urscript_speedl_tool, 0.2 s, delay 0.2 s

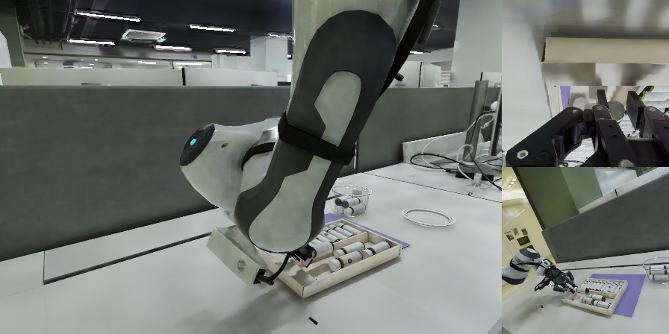R 95 312 535, 49 76 43, -57 -9 82, 21. Camera 354, -1 22 97, 100 2 0

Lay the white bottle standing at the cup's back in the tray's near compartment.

speedl(in_tool([-0.001, -0.014, 0.001, -0.02, 0.02, -0.02]), a=5)
rq_move(244)
